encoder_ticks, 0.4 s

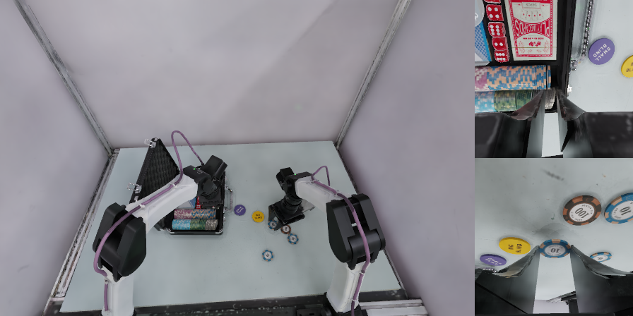R joints 14 109 73 -54 -4 81, 315 -180 34, -2 8 -100, -92 -39 -1, 39. L joints -35 117 96 -49 -8 -34, 369 49 92, 37 -9 -93, -1 -100 10, 14. Camera -79 -14 869, 66 -3 -75, -5 -100 0
2203,3293,2877,1437,1998,2965,39,1648,3376,3142,1493,1955,1663,14

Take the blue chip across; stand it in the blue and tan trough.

2149,3351,3071,1297,1646,2908,28,1571,3167,2935,1777,2004,1389,28
